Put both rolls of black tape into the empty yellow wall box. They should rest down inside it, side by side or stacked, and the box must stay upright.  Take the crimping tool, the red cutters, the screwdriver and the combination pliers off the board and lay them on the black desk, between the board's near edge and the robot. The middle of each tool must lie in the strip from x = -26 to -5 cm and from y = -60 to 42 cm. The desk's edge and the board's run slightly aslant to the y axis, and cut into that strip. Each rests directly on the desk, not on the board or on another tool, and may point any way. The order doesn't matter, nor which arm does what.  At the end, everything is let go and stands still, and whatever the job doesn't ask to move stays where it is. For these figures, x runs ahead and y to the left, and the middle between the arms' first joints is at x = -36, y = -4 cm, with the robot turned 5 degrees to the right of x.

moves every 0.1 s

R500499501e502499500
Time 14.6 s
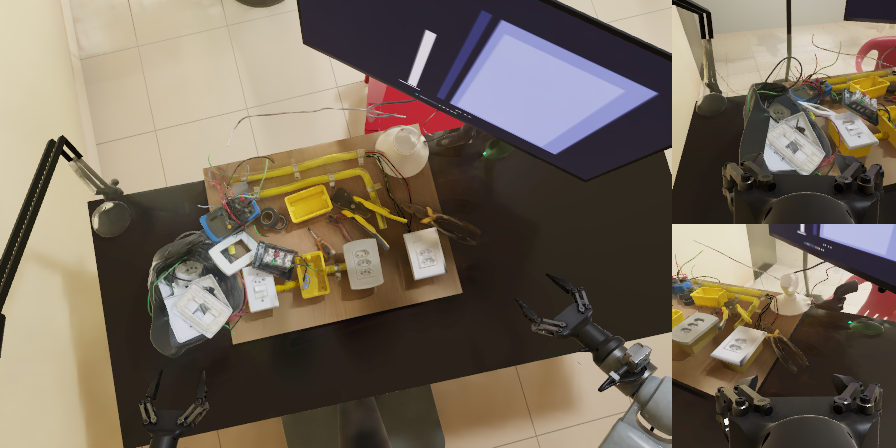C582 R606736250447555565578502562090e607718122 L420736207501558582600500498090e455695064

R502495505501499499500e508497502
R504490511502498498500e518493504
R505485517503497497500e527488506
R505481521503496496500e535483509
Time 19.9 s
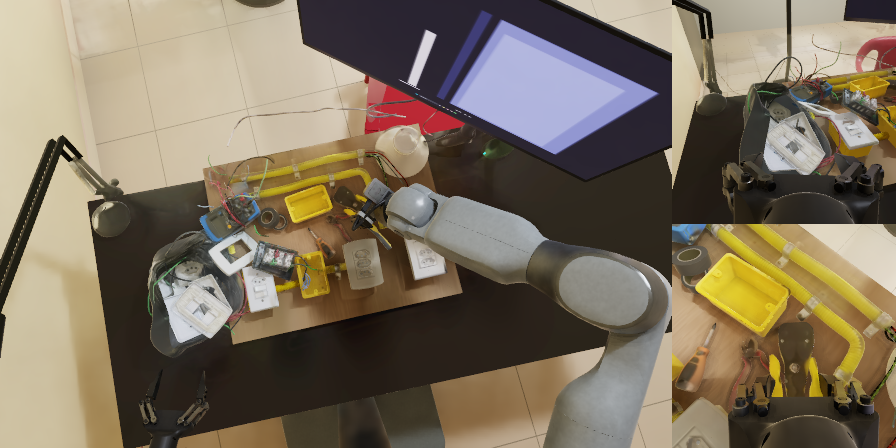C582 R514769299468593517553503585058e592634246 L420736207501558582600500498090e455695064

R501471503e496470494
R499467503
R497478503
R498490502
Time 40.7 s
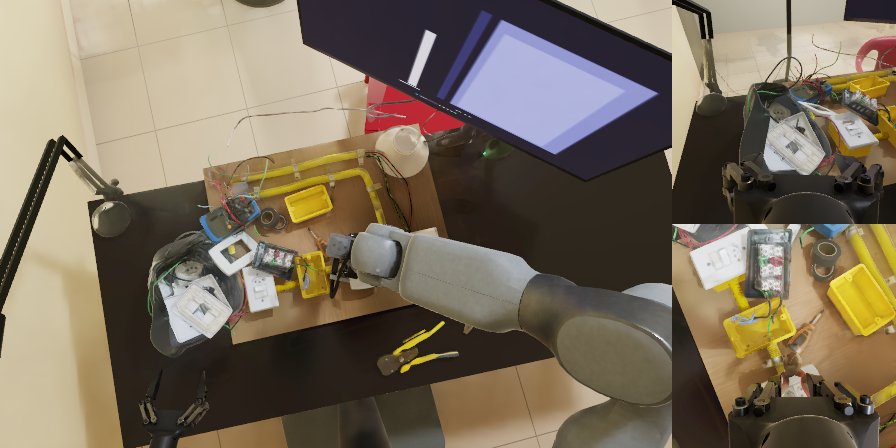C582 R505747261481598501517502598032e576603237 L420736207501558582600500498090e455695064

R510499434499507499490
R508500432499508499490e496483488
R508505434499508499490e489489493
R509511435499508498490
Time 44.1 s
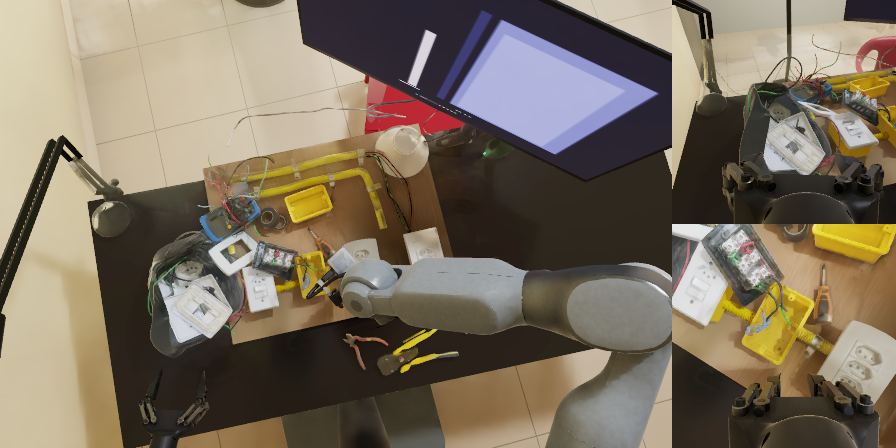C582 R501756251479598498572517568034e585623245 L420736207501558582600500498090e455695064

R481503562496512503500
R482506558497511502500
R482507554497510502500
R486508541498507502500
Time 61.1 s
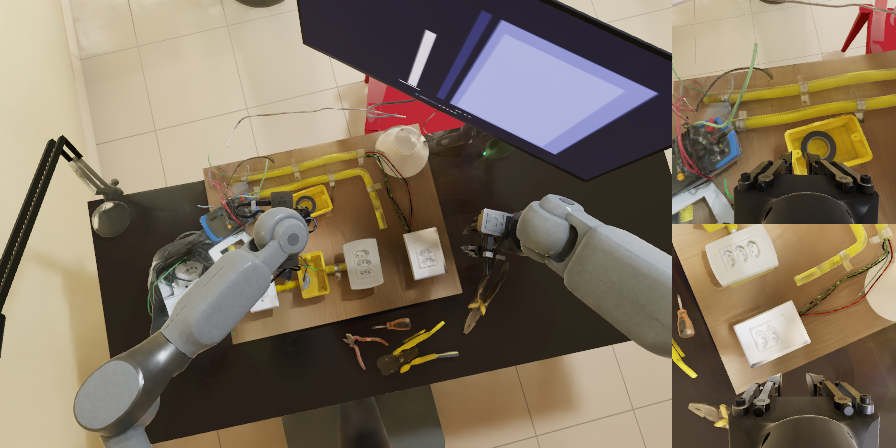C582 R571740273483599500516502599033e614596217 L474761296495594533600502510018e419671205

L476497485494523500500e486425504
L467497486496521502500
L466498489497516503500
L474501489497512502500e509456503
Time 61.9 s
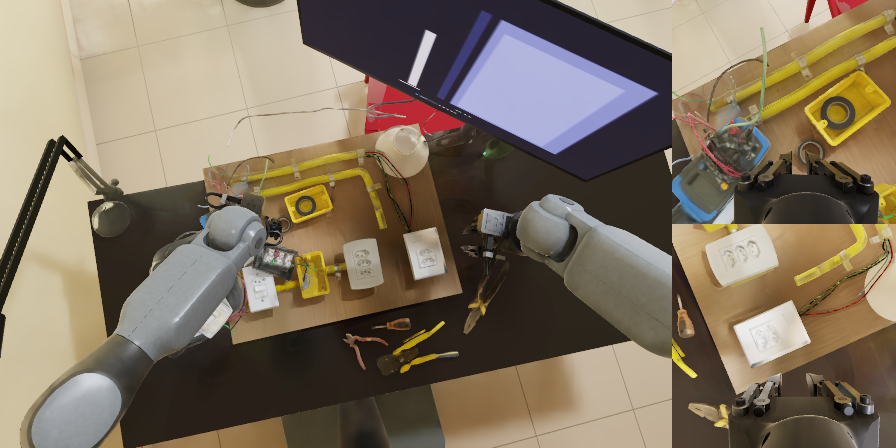C582 R571740273483599500516502599033e614596217 L462760289505597524597501474018e418638207

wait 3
L501508501
L502516501501500499500
L502523500
L500526500e514504510
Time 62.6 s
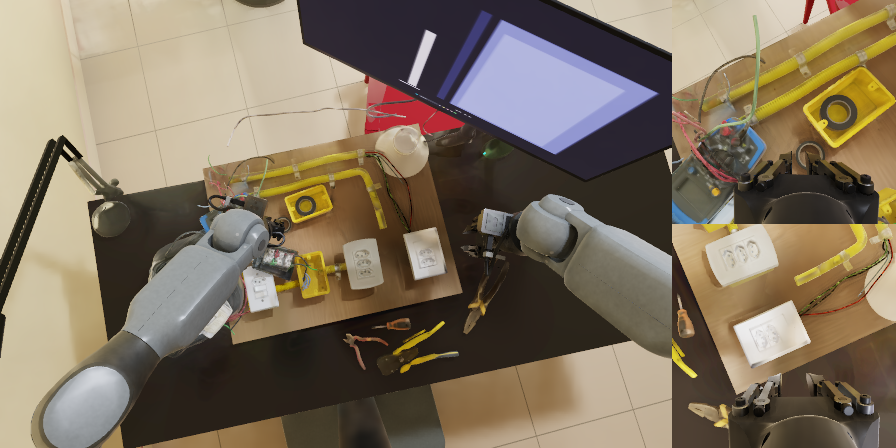C582 R571740273483599500516502599033e614596217 L463767289507597525597500474018e419642208

L500526500e517502511
L497523500
L497518501
L499516500
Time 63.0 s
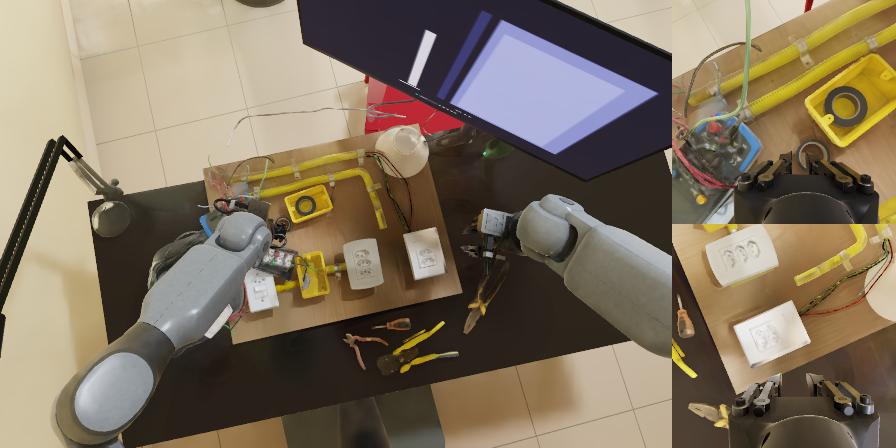C582 R571740273483599500516502599033e614596217 L463775289506597525596501474018e424644211

L500508501500499500482e507501504
L499503500500499500482e505497503
L499500500500500500490
hold
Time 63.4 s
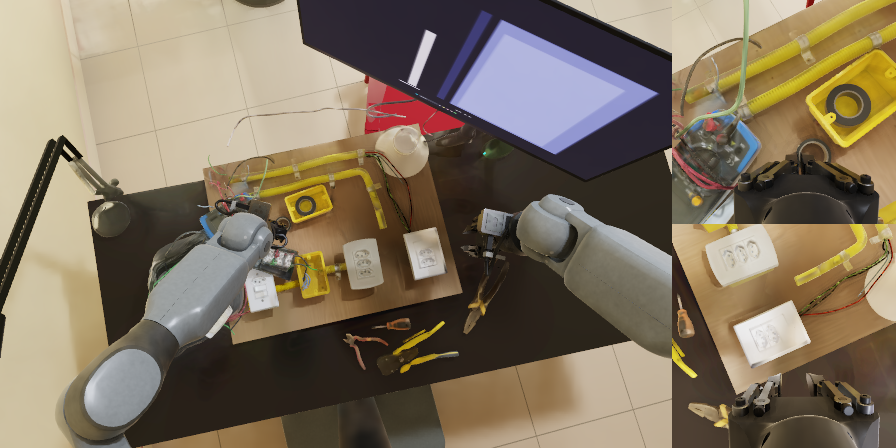C582 R571740273483599500516502599033e614596217 L463777289506597525597501474006e425644212

hold
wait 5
L498494502
L495489504
L495483504
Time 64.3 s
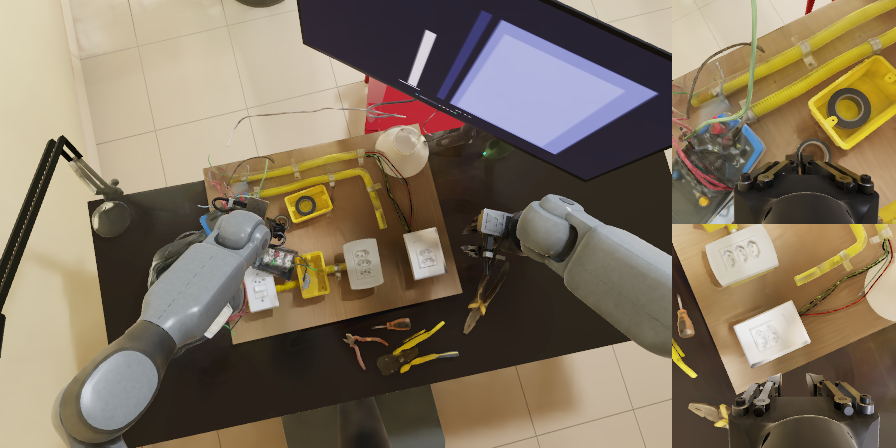C582 R571740273483599500516502599033e614596217 L462775290506597525597500474006e425643212

L497480502
L500475501500496500496e502478499
L502472500499493500496e504475499
L502471501499490501496
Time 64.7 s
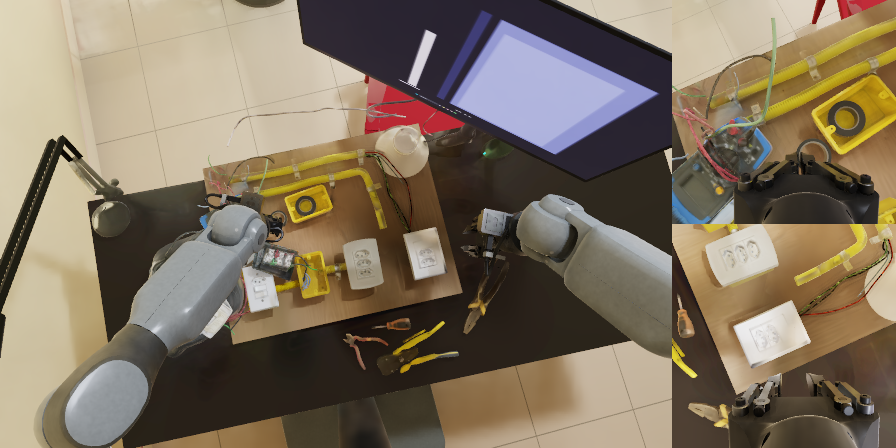C582 R571740273483599500516502599033e614596217 L461764291504597525598500483006e425635211

L502472501499486500496
L511478504499483500496
L516485507499481500496
L523497510499483500496
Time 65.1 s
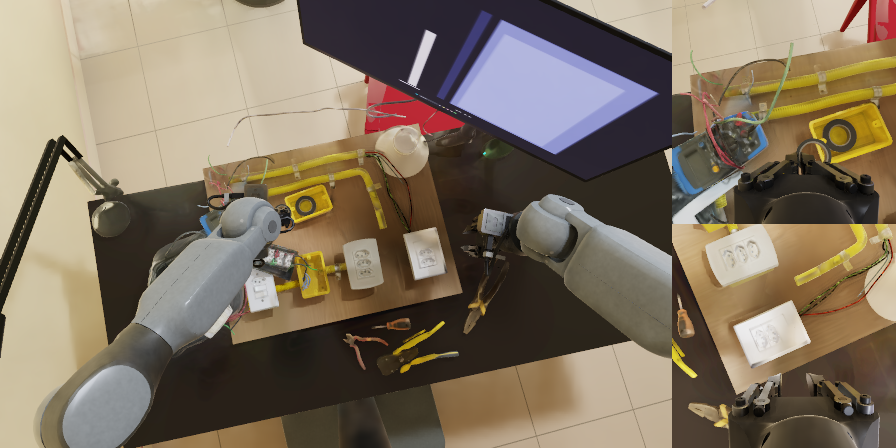C582 R571740273483599500516502599033e614596217 L465756293498597523600500508006e428632212

L523506513499485500496e509530510
L524512513498486500496e508540510
L527513512498485498496
L524510512499486499496
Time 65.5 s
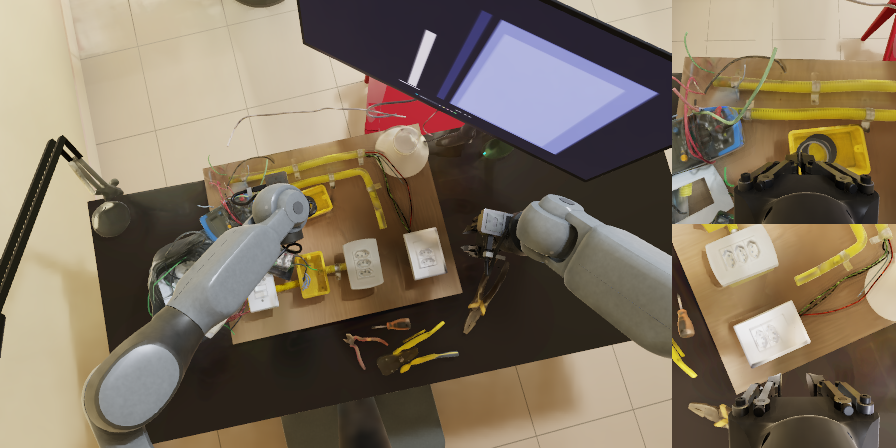C582 R571740273483599500516502599033e614596217 L473759297494598520596500526006e433642216

L520509511500488500496e512534506
L511506505499493499496
L506503501
hold
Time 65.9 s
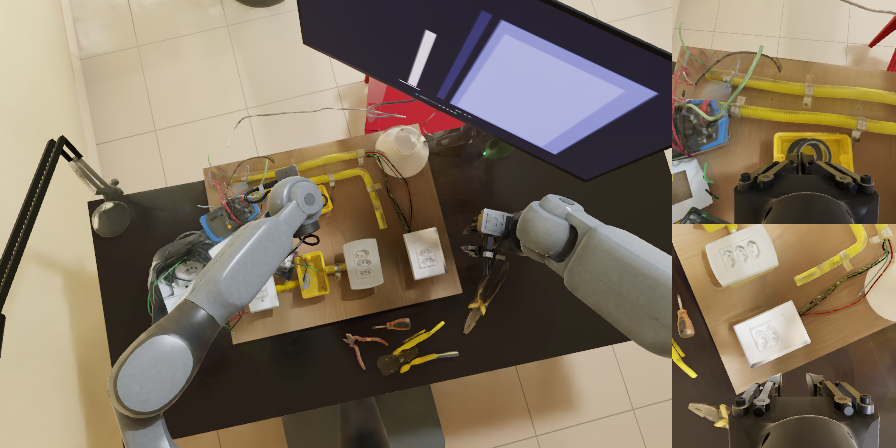C582 R571740273483599500516502599033e614596217 L478761300492598519593500536006e437651218

hold
L501501498
L501501498
hold
L501507497
L502513496
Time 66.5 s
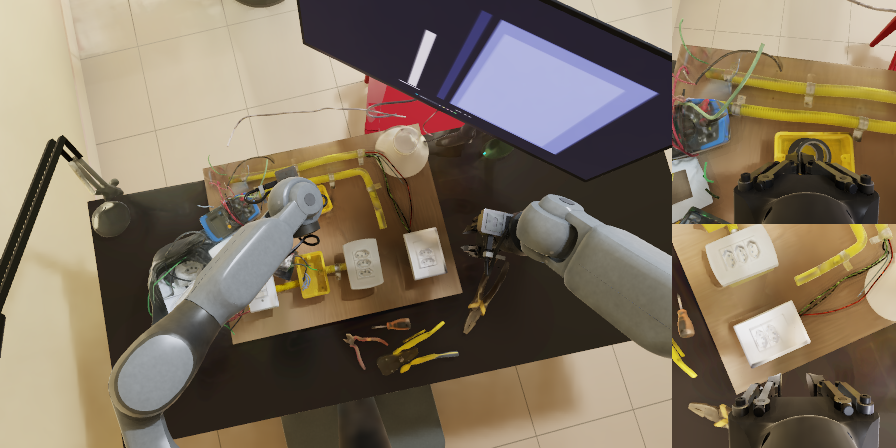C582 R571740273483599500516502599033e614596217 L478763299492598519593500537006e436652218

L502517497e495525496
L501517498e494530495
L502516498
L500513500
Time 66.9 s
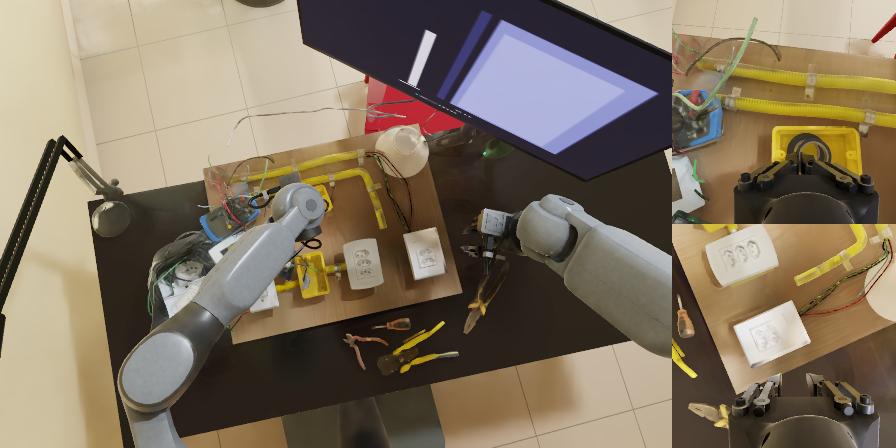C582 R571740273483599500516502599033e614596217 L479769298492598519593501536006e436660217

L500507501501500500514e498514497
L500502500501500500509e496511497
L501500499500499499506
hold
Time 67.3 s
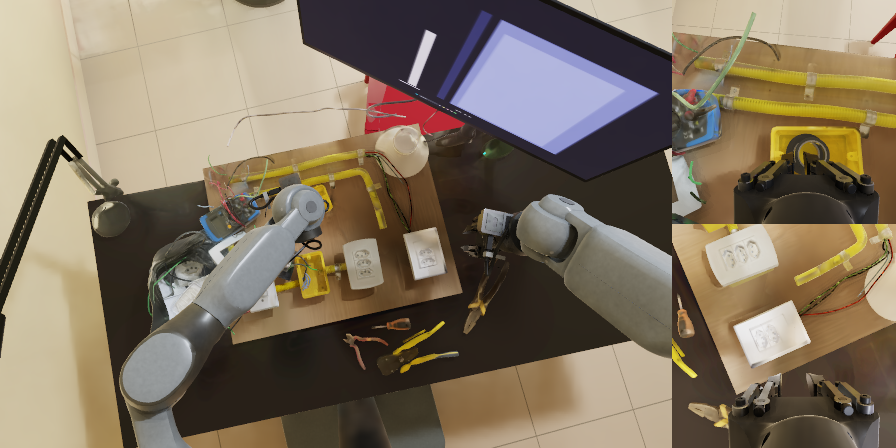C582 R571740273483599500516502599033e614596217 L479770298492598520593500536014e435663216

hold
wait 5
L500489500
L500477500
L497458496504501501537e476496490
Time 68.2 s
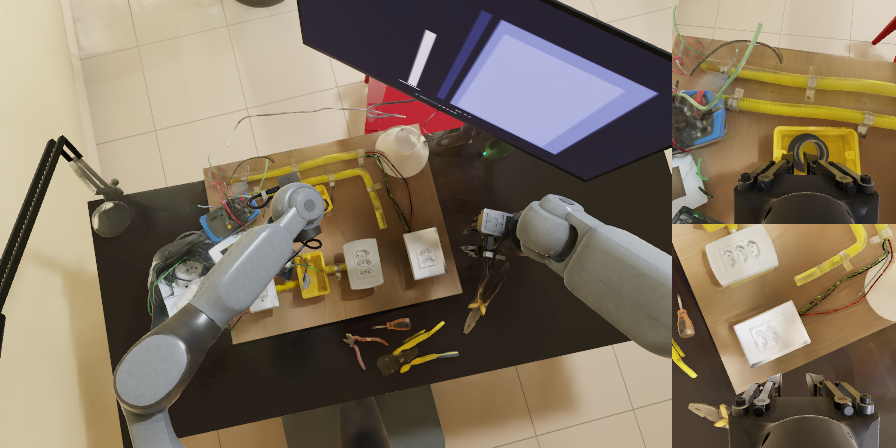C582 R571740273483599500516502599033e614596217 L477764298491598520593501537019e432661215

L495447491507502503537e465495483
L493448475509502502527
L490452464510503502509
L481469454510503503500
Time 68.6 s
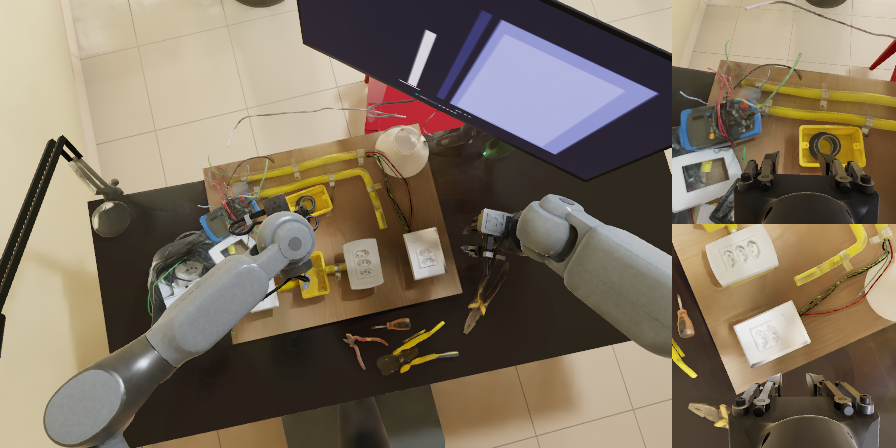C582 R571740273483599500516502599033e614596217 L470745289487594533593500537050e415657205

L481483450510504504500
L485496455507503503500
L490499465505503502500
L496499482
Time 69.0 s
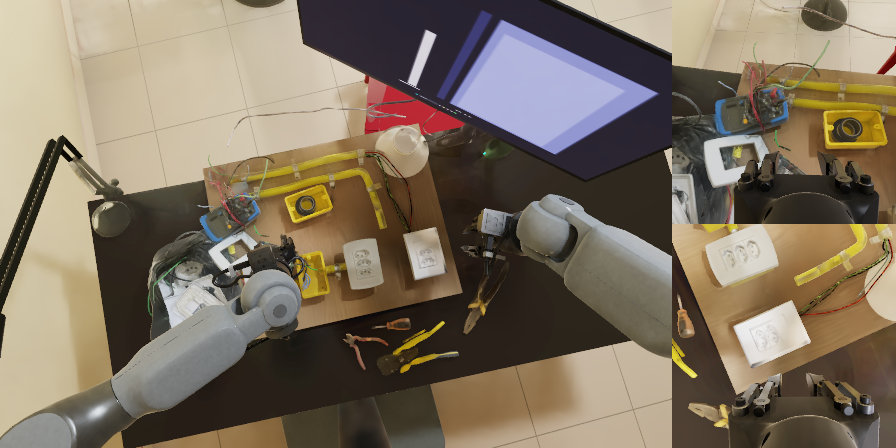C582 R571740273483599500516502599033e614596217 L464743274484589542594501535050e403655194

L500500492
hold
hold
hold
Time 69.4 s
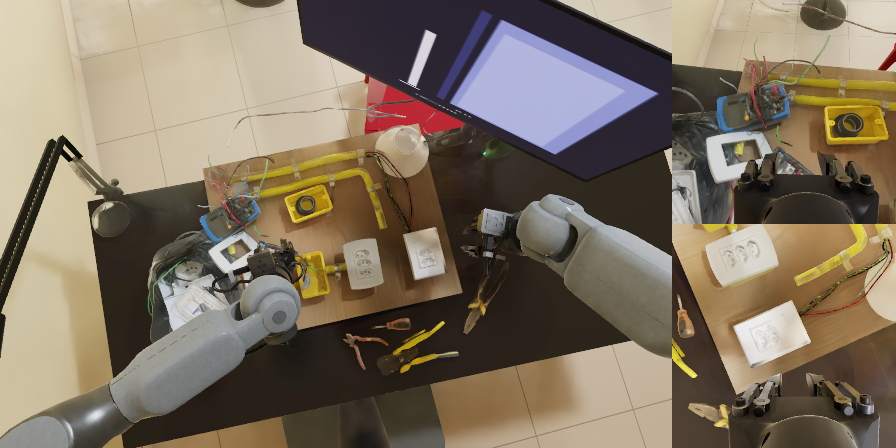C582 R571740273483599500516502599033e614596217 L464743273484589542594501534050e402655193

hold
hold
hold
hold
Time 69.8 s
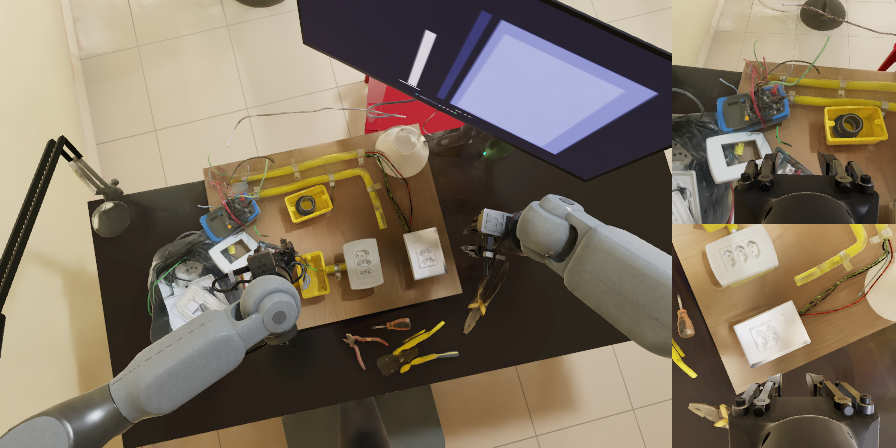C582 R571740273483599500516502599033e614596217 L464743273484589542594501534050e402655193

hold
hold
hold
hold
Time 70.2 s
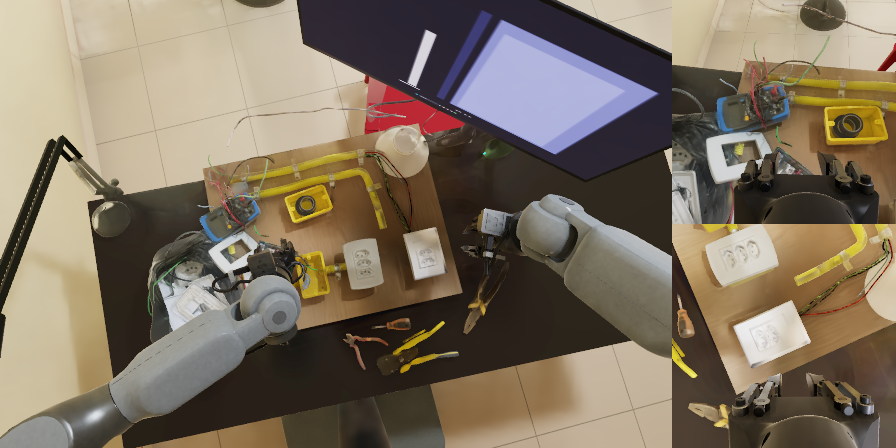C582 R571740273483599500516502599033e614596217 L464743273484589542594501534050e402655193

done
